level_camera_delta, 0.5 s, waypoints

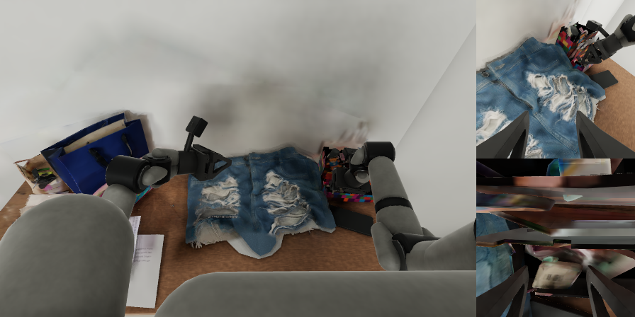R 345 642 492, -8 95 32, 99 12 -11, 51. L -41 447 437, 78 41 46, 60 -31 -74, 41. Base. Camera 687, 0 71 70, 100 0 0

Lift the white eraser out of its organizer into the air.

R500506502500500499501 L500500500500500500501
